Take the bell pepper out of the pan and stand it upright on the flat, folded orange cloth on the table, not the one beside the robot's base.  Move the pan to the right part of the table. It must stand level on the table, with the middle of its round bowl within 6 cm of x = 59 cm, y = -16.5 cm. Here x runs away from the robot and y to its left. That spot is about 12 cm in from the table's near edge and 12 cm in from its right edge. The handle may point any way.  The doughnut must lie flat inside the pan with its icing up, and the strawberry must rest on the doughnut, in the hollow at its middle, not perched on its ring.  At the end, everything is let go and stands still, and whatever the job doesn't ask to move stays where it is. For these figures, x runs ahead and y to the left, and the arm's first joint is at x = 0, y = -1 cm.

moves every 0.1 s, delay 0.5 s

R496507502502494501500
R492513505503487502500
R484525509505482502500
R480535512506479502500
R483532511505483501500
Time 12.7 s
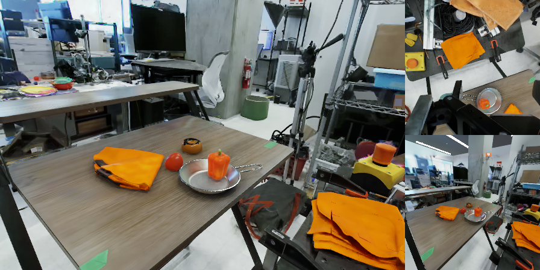C522 R566458345495595469420477445089e639398271

R482535511504485501500
R481535513505485501500
R479539515505484501500
R485530511504488501500
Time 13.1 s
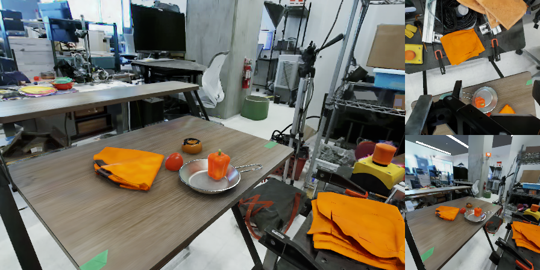C522 R563461346496595470426477437089e638397272

R484531511504488501500
R482532513505487501500
R479537514505485501500
R483530511504488501500
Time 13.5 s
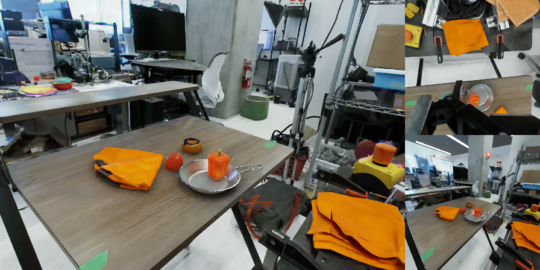C522 R556472349498596474438478425089e634396277

R482532512504487501500
R481533514505486501500
R478537515505485501500
R483530511504488501500
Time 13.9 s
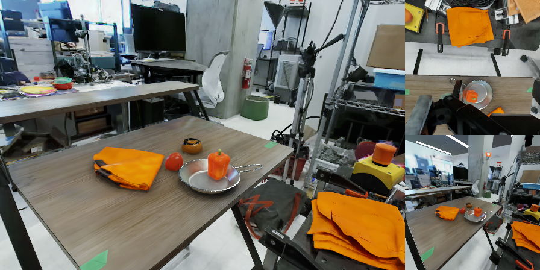C522 R550482353500597476447480418089e629395282

R482532511504487501500
R481533513504486501500
R478537515505485502500
R483530512504488501500
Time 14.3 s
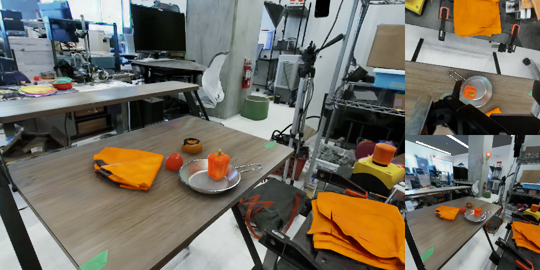C522 R545490355501598479455481413089e624394286

R482531512504488501500
R480532513504487501500
R476535515505485502500
R480528513504488501500
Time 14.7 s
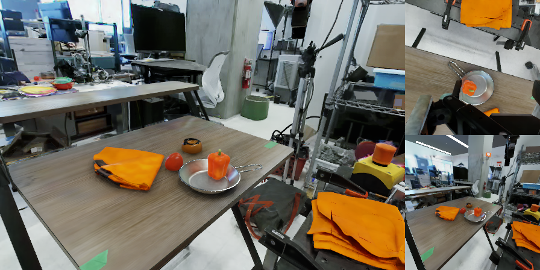C522 R538501359502598482467484407089e617394291

R479530514504487501500
R476531516504486501500
R473534518504485502500
R478527515503488501500
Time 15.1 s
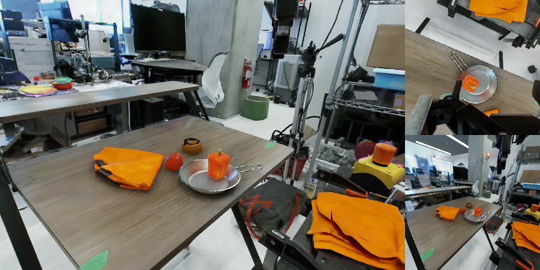C522 R533511362502599486478487403089e610395296

R477530515503488501500
R475532515504487502500
R473536516504485502500
R478529513503488502500
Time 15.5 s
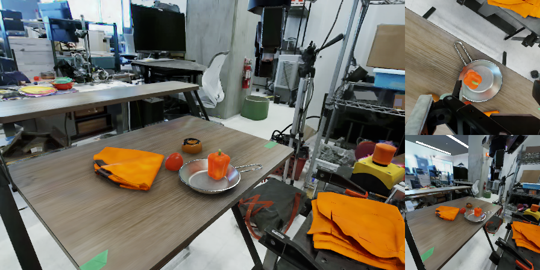C522 R527520365502599489489490401089e602397300

R479532512503487502500
R480532512504486502500
R481532511504486502500
R484525509503489502500
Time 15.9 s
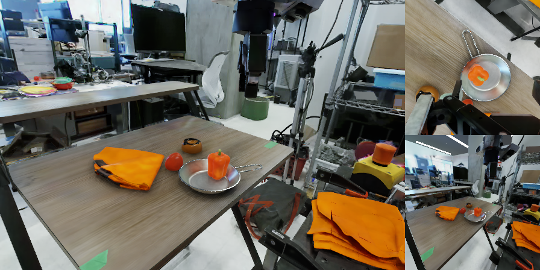C522 R522530368502600493500493400089e594400305

R487522509503489501500
R490519508503489502500
R491517508503489502500
R493515507503490502500
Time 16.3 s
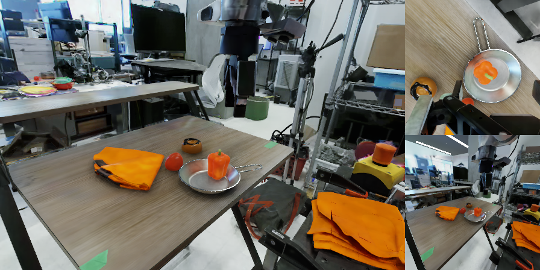C522 R518539370502600495510495401089e587404309

R494512506502492501500
R495507506502494501500
R496506506502495501500
R496506506501496501500
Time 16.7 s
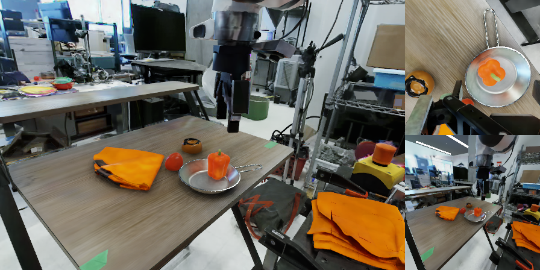C522 R515547371501600498521498402089e582407312

R496507505501497501500
R496508505
R496506505
R496504505
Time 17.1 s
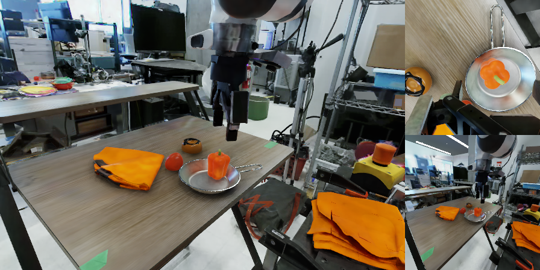C522 R514551372501600499525499403089e580409313

R497501505
R497499505
R497499505
R497498505
